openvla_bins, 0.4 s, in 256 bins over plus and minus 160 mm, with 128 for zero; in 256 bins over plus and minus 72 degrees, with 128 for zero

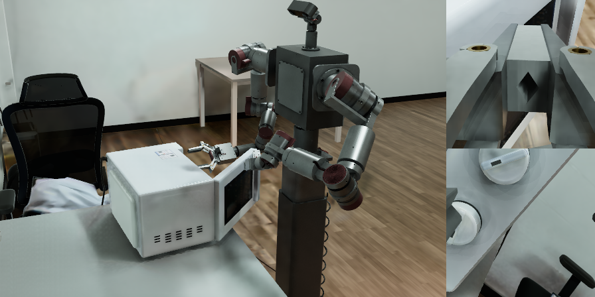R -137 48 2214, -89 16 -42, -35 -84 42, 75. L 107 69 1959, -11 9 99, 99 -3 11, 0. Camera 977, 0 -94 -34

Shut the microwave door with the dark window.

128 127 128 144 124 136 233 120 128 133 128 125 127 0
